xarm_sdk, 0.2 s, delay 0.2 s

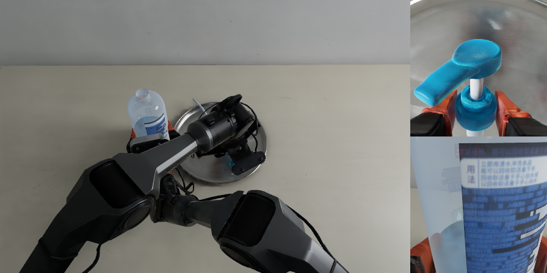R 436 131 73, 96 26 -11, 27 -96 1, 80. L 409 -59 41, 28 0 -96, -45 88 -14, 37. Camera -1 -12 727, 54 1 -84, 2 -100 0
right.set_servo_cartesian([436.3, 130.8, 72.8, 175.0, -83.7, 20.4])
right.set_gripper_position(687)
left.set_servo_cartesian([409.1, -58.6, 40.8, -171.9, 14.3, -151.0])
left.set_gripper_position(313)

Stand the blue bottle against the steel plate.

right.set_servo_cartesian([436.5, 130.9, 72.9, 175.0, -83.7, 20.4])
right.set_gripper_position(337)
left.set_servo_cartesian([407.6, -56.5, 29.2, -172.8, 15.0, -151.5])
left.set_gripper_position(0)
